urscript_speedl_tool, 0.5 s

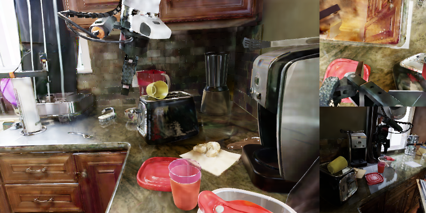R -105 93 572, -30 91 28, -3 -31 95, 88. Camera 365, -1 27 96, 100 5 0

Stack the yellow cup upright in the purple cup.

speedl(in_tool([-0.101, 0.186, 0.000, -0.35, 0.30, 0.93]), a=5)
rq_move(0)
